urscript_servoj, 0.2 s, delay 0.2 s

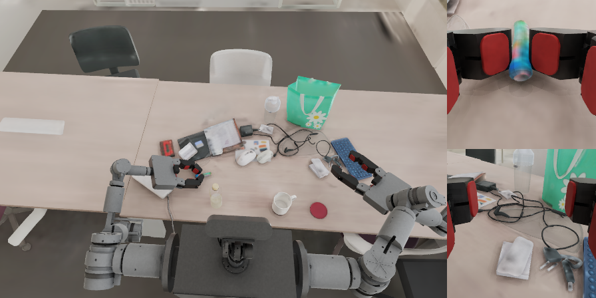R joints -15 50 33 52 -38 -123 48, 550 -522 194, 76 63 -18, 64 -77 4, 106. L joints -108 -78 91 -87 -66 83 65, 530 183 21, 25 -81 -54, -95 -30 0, 2. Camera -147 21 1364, 53 3 -84, 6 -100 0
servoj([-0.2596, 0.8765, 0.5689, 0.9135, -0.6563, -2.1446, 0.8410]) # right
rq_move(0) # right
servoj([-1.8900, -1.3657, 1.5919, -1.5106, -1.1508, 1.4524, 1.1328]) # left
rq_move(249) # left

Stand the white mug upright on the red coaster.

servoj([-0.2643, 0.8810, 0.5727, 0.9168, -0.6552, -2.1412, 0.8386]) # right
servoj([-1.8906, -1.3628, 1.5911, -1.5407, -1.1512, 1.4605, 1.1077]) # left
rq_move(255) # left
